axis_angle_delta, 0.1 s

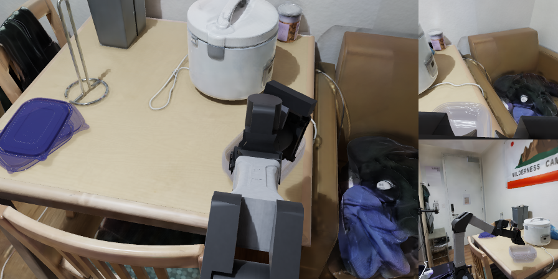R 478 -54 172, 85 -43 -30, -46 -89 -3, 24. Camera -116 8 753, 68 14 -72, 20 -98 0

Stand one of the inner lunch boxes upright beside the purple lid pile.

position: 0.3 0.0 -3.6; rotation: 0.42 -0.91 0.01 0.1; gripper: 4.0
